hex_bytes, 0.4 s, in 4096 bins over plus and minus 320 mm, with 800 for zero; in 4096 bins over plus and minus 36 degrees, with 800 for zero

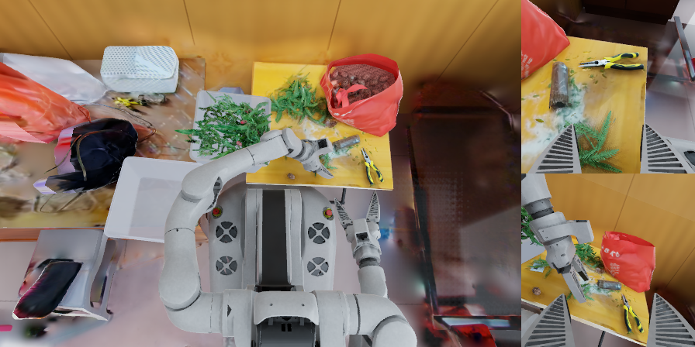R 324 1147 362, 2 36 93, 94 -33 10, 119. L 270 1303 547, 58 81 9, 17 0 -99, 93. Camera 1333, 0 93 36, 100 0 0

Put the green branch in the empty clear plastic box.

800800800800800800031805807820813808806604
